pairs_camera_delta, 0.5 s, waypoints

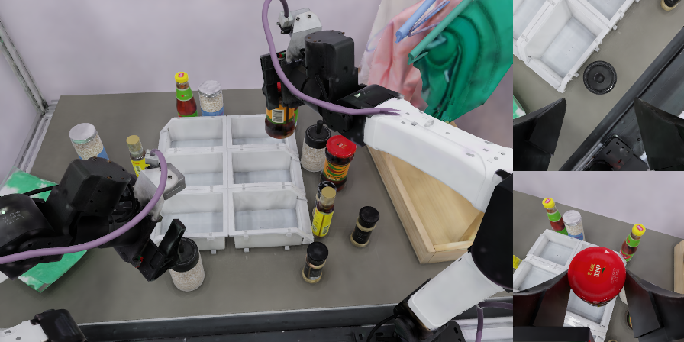R 49 -173 759, -38 -49 79, 92 -32 24, 67. L -163 118 660, 50 8 86, 70 55 -46, 87. Camera 765, 0 -65 -76

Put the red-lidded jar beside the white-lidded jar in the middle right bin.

R: position x=-3 y=+23 z=+6 rotation rx=+0.8 ry=-0.6 rz=+1.5 grip=-41 | L: position x=+0 y=+0 z=+0
